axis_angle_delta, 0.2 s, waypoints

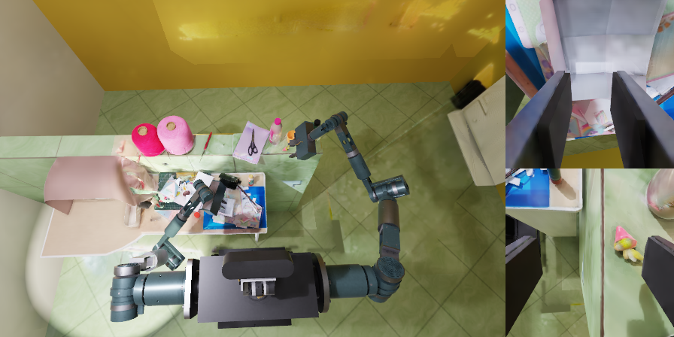R 576 -200 301, 10 39 -92, 99 -2 10, 58. L 366 149 109, -7 -27 -96, 95 -31 2, 22. Camera 23 12 1379, 39 -2 -92, -4 -100 0

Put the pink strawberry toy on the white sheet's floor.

right position: 0.4 -0.2 0.1; rotation: 0.48 -0.40 -0.78 0.4; gripper: 5.8
left position: -0.1 0.0 -0.3; rotation: -0.49 0.68 0.54 0.3; gripper: 2.1
